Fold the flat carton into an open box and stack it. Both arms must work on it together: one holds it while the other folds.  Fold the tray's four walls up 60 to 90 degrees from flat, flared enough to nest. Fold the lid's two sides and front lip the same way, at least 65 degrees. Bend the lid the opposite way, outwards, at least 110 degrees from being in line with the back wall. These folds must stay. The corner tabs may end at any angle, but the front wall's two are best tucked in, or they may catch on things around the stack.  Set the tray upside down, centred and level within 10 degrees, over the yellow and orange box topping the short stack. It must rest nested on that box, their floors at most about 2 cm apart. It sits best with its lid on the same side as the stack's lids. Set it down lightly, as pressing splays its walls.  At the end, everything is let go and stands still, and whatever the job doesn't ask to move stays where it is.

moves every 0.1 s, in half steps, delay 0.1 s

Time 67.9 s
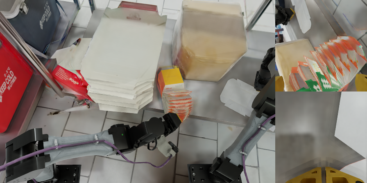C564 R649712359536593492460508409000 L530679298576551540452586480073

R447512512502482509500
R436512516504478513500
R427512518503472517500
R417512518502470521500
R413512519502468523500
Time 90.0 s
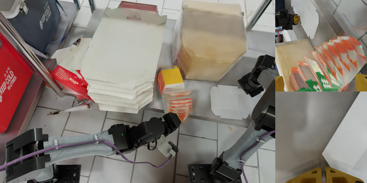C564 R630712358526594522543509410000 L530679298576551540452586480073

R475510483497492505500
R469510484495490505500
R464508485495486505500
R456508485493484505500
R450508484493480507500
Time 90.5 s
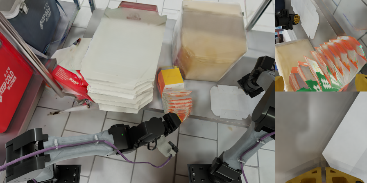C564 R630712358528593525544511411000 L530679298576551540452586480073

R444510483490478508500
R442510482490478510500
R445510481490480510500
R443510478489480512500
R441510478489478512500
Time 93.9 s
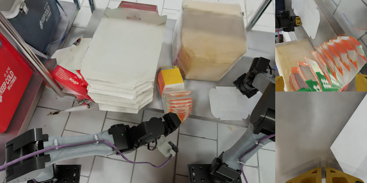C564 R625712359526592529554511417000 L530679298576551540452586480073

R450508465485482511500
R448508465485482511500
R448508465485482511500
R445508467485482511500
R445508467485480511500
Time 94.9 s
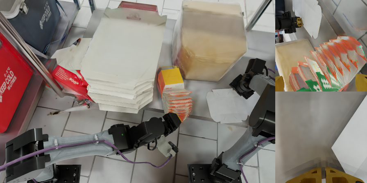C564 R620712358525592530561509421000 L530679298576551540452586480073

R462506468487490512500
R461506470485490511500
R461508470485490511500
R462508468485490511500
R465508469487492512500
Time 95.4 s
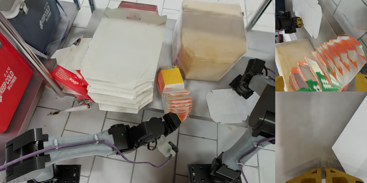C564 R619712358524592530562509422000 L530679298576551540452586480073

R469506469487492512500
R471508470487494512500
R471506470486494509500
R475508471486494509500
R479508473488496508500
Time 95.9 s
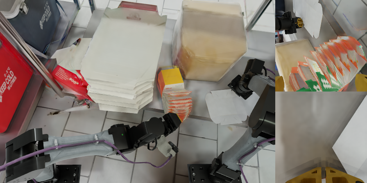C564 R617712357521593530564510424000 L530679298576551540452586480073

R488506477491498506500
R492506478491500504500
R496506481491500502500
R498506481491500502500
R497506483492502500500
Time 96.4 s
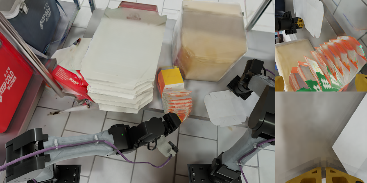C564 R616712356519594529565511425000 L530679298576551540452586480073

R499506484492502500500
R501506484492502500500
R503506486494502499500
R503506486494502499500
R503506486494502499500
R503506486494502499500
R503506486494502499500
R503506486494502499500
R505506487494502499500
R505506487494502499500
R505506487494502499500
R497506485494498499500
R489506484494494499500
R483506482494490499500
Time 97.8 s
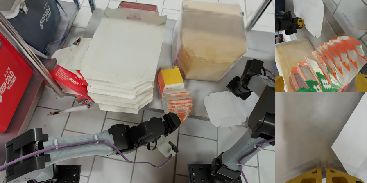C564 R614712355517594529566511426000 L530679298576551540452586480073

R481506484494488499500
R482508486494488499500
R482508486496488499500
R480508488496486499500
R478508487498486500500
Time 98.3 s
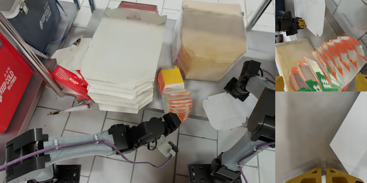C564 R610711353515595529572509431000 L530679298576551540452586480073

R478508489498486500500
R478508489498486500500
R485508495498490500500
R484508497500490500500
R482508498500490500500
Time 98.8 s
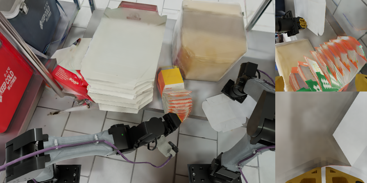C564 R607711351514595528577508436000 L530679298576551540452586480073

R482508496502488500500
R480508498502488500500
R480508498502488502500
R482508500502490502500
R487508504502492502500
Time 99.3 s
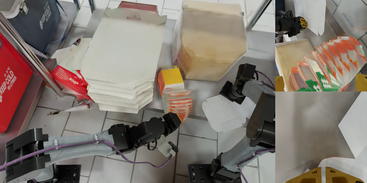C564 R605711349513595529580507441000 L530679298576551540452586480073

R489508506502494502500
R491508506
R491508506
R491508506
R493506507
R493506507
R493508507
R493506507
R493506507
R493506507
R493508507
R493506507
R493498507
R493488507
R491490515502508502500
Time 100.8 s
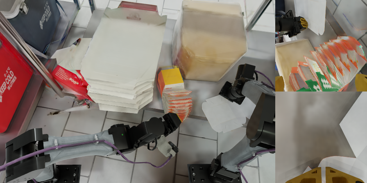C564 R604711349512595528581507442000 L530679298576551540452586480073

R491490523502518500500
R498490532504526499500
R506490540507530497500
R517490548509532494500
R522490555512534492500
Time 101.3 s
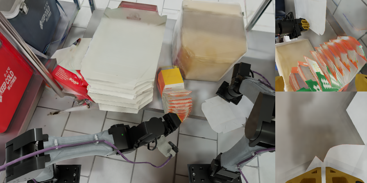C564 R600711348511597522576506435000 L530679298576551540452586480073

R521490559514534491500
R523490560516526491500
R523490560520520490500
R523490560522514490500
R523490560522510490500
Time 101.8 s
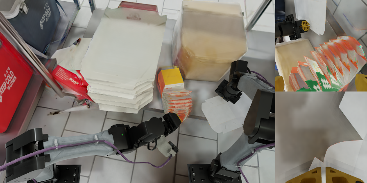C564 R600712348514598517568503427000 L530679298576551540452586480073

R523490560522508490500
R523490560520508490500
R521490559522506490500
R521488559522506490500
R521488559522504490500
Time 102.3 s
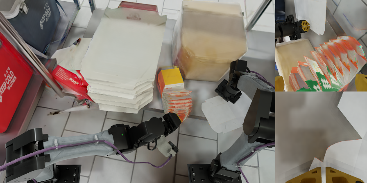C564 R600712348514598516567503426000 L530679298576551540452586480073

R521488559522504490500
R521488559524504491500
R521488559524504493500
R521488559524504493500
R500500500500500500500
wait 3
R502484502
R502468502
R502454502
R505442507
R518442532519500496500
R533440562535500491500
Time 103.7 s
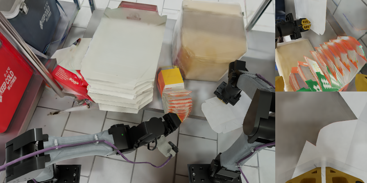C564 R597711342509599505568498427000 L530679298576551540452586480073

R538440577541500488500
R544442586546500485500
R547442593550498484500
R550444596552500484500
R553444594552500484500
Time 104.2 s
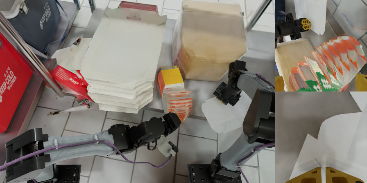C564 R597711343508599508569501428000 L530679298576551540452586480073

R550450587548500483500
R549456583546502483500
R545462580544502482500
R545462580542502484500
R545462580542502484500
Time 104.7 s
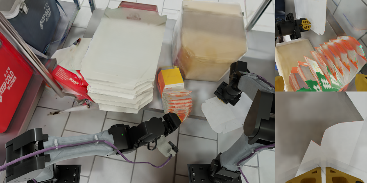C564 R597711344507599512570503428000 L530679298576551540452586480073

R547462581542502484500
R547462581540504484500
R547462581540504484500
R547462581540504484500
R545462580540504484500
R545462580540504484500
R545462580540504484500
R545462580540504484500
R545462580540504484500
R545462580540504484500
R545462580540504484500
R540464573538502485500
R527468556529500487500
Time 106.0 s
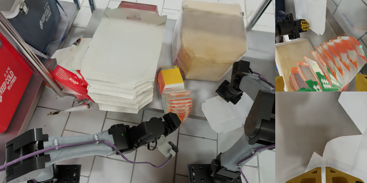C564 R600710349510598520569508428000 L530679298576551540452586480073

R518472544521500488500
R512476533516500491500
R507478524511500494500
R505482515509500498500
R502488509
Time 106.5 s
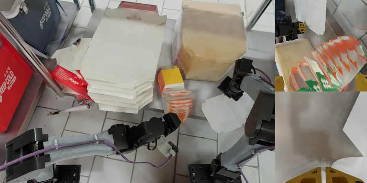C564 R603708353514595528569511428000 L530679298576551540452586480073

R499494506
R497498504
hold
hold
hold
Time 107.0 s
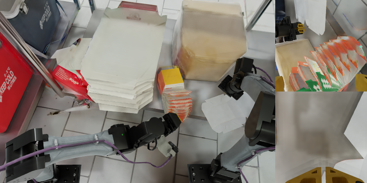C564 R603707354515594529569511429000 L530679298576551540452586480073

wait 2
R500512498498502500500
R501518496496504499500
R501520496496506497500
R503526496495508497500
R501534494495508497500
R499538494494508499500
R498544491492508500500
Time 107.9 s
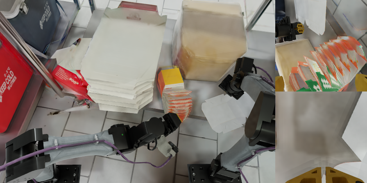C564 R604706355518594530568511427000 L530679298576551540452586480073

R496550487490508500500
R495548487490508500500
R493542486490506500500
R493540484489504502500
R493540484489504502500
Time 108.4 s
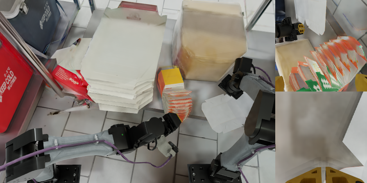C564 R605708355519593530567510426000 L530679298576551540452586480073

R493540484489504502500
R493538482489504502500
R493532484491504502500
R495522487494502501500
R498512491
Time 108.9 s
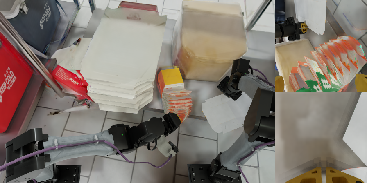C564 R604712354519595526565508425000 L530679298576551540452586480073

R497508493
R497508493
R497508493
R497508493
R497508493
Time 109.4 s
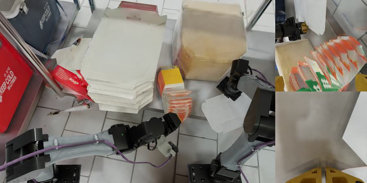C564 R604712354520594526565508424000 L530679298576551540452586480073

R497508493
R497508493
R497508493
R497508493
R497508493
R497508485
R496508477
R491508474
R483508472495498503500
R477508471493496503500
R472508468491494504500
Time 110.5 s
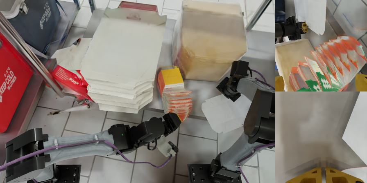C564 R604712354522593530565509425000 L530679298576551540452586480073

R466508465491490506500
R459508461488488508500
R455510458488484510500
R455510460486482509500
R463508462486484509500
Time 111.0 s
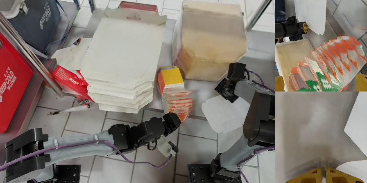C564 R602712353523592532567509426000 L530679298576551540452586480073

R461508462485482511500
R457508461485480511500
R457508459485480511500
R455508458485480511500
R455508458485478511500
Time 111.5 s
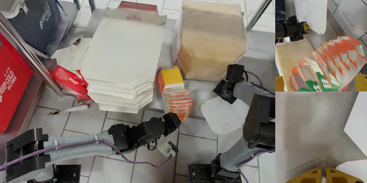C564 R600712351523592533571508430000 L530679298576551540452586480073

R457510461485480511500
R460510464485482513500
R464510466485486513500
R466510467485486513500
R466508467485488513500
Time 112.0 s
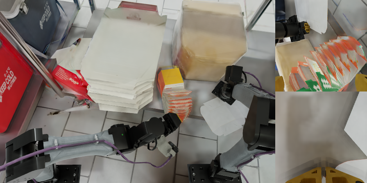C564 R598712351522592533573507432000 L530679298576551540452586480073

R466508467487488514500
R466508467487488514500
R468508467487488514500
R475510471485492511500
R483510474488494508500
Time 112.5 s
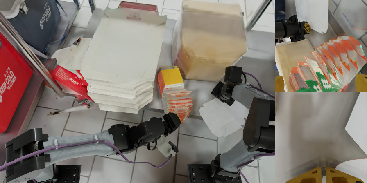C564 R596711349518593533576509435000 L530679298576551540452586480073

R488510477489498506500
R490510480489498504500
R494510480489500504500
R495510483491500502500
R497508483491500502500
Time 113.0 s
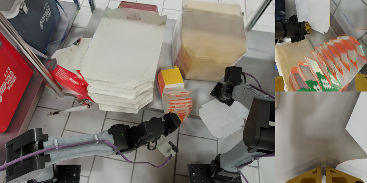C564 R595712348516593532576509436000 L530679298576551540452586480073

R497508485491500502500
R499508485492502500500
R499508485494502501500
R500508488494502501500
R500508488494502501500
R500508488494502501500
R500508488494502501500
R500506488494502501500
R502506488494502499500
R502506488494502499500
R502506488494502499500
R502506488494502499500
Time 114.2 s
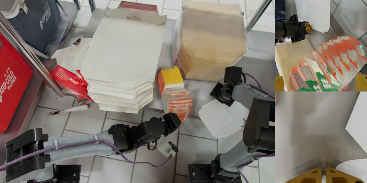C564 R594712348515594532577509437000 L530679298576551540452586480073

R502506488494502499500
R497508485494498499500
R491510482494496499500
R488510479494492499500
R484510476494490499500
R484512476494488499500
R484512476496488501500
R487512481496490501500
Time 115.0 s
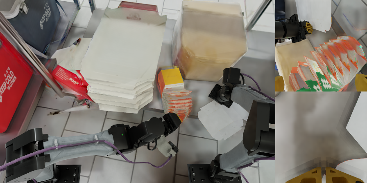C564 R592711346514594532580508441000 L530679298576551540452586480073

R487512481496490501500
R487512481496490499500
R489512484498492502500
R489512484498492502500
R489512485498492502500
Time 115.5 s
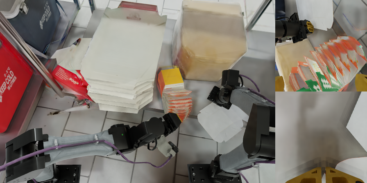C564 R590711344512594532583508445000 L530679298576551540452586480073

R492512488498494500500
R494512491
R497512493
R497510493
R497510495
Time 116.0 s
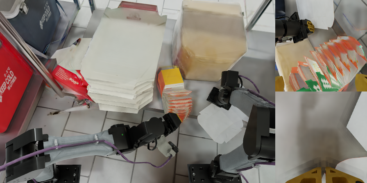C564 R589712343511594531584508447000 L530679298576551540452586480073

R497510495
R499510496
R499510496
R499510496
R499510496
R499510496
R499510496
R499510496
R499510496
R502498500
R504486503
R505456505
R505426505
R509424514
R516396532518502493500 L513506505503500496500
R520378543528502491500 L529510510504500493500
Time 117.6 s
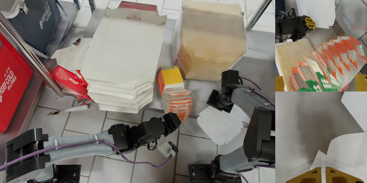C564 R586708335506598517585504447000 L530679298576551540452586480073

R522366543531504490500 L542514513506500489500
R521364539531500488500 L558522518507500485500
R518366530529498485500 L571518522510500480500
R514370521529496485500 L581506524513502474500
R517390526529498485500 L567492522513500474500
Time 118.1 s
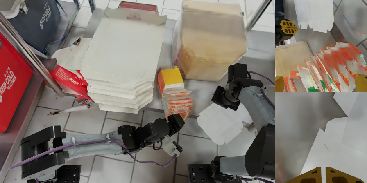C564 R585691331505598519586505449000 L538688301578548541455587482073

R516392522529494485500 L565492521514500472500
R515390517530492484500 L567496522516500471500
R512376513530488482500 L575508523516500469500
R514388523534490484500 L560506518515500475500
R515392515532490482500 L554508517516498473500
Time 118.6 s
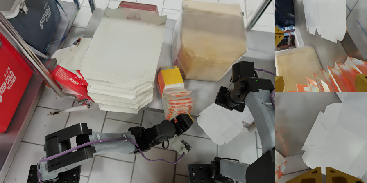C564 R582678325505598520590505456000 L549695304583538542465593487073

R514398503530490482500 L554506517517498467500
R511388494530486482500 L562514518518498463500
R517396507532490482500 L546514513516498471500
R518402502532492482500 L536516511516498471500
R519412498530492482500 L531508510517498467500
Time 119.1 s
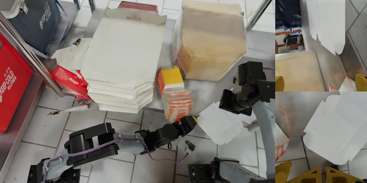C564 R580667316504598520594503465000 L556704306586525544475597492073

R517412495531492480500 L531508510517498465500
R520412502535492480500 L523514507514498470500
R522420511535494480500 L519508506513498474500
R525430515532498482500 L515496505513496474500
R526434524532498482500 L512492502511496476500
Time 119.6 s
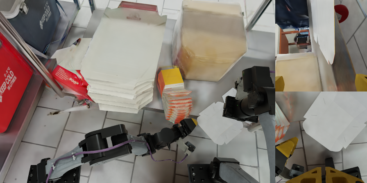C564 R578660307504598520596502472000 L560711307589512545488599498073

R527438528534500482500 L506494501510496482500
R526440532534500482500 L504498501507498483500
R526440532536500481500 L504500503507498485500
R526438534536502481500 L504504503507498485500
R526438534538502481500 L504508503507498487500
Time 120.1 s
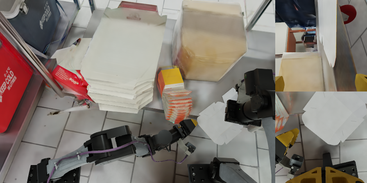C564 R577658303504598519597501476000 L561712307589504545495600500073

R529442538538504483500 L502504502506498489500
R530446543536504483500 L502500502506498491500
R529450547536506483500 L502494502505498493500
R531450551538506483500 L502494502505498493500
R531450551538506483500 L502498502505498495500
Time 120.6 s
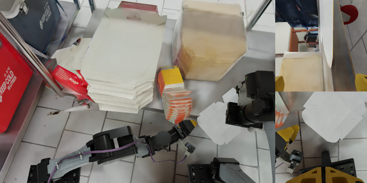C564 R577657302504598519597501477000 L561712307589502545497600502073

R530450553538506483500 L502498502503498495500
R527456548535506487500
R522468545529506489500
R514480542522504492500
R511486537517502495500
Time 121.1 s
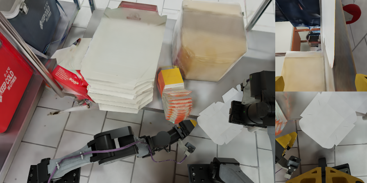C564 R580652304510595528597497476000 L561712308589499546499600503073

R506490530515502499500
R502492523510502500500
R499496514506500501500
R498498508
R497500504
